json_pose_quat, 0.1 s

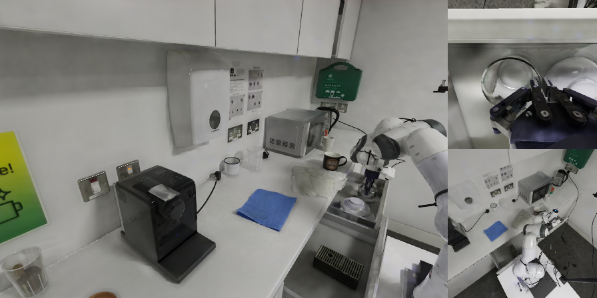R 301 -631 -135, -2 2 -100, -3 100 2, 14. Camera 226 789 590, 61 -71 -36, -76 -65 0
{"arm": {"position": [0.301, -0.631, -0.135], "rotation": [0.008, 0.014, -1.000, -0.009], "gripper": 0.014}}

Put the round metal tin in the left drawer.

{"arm": {"position": [0.304, -0.636, -0.136], "rotation": [0.000, 0.010, -1.000, 0.002], "gripper": 0.000}}
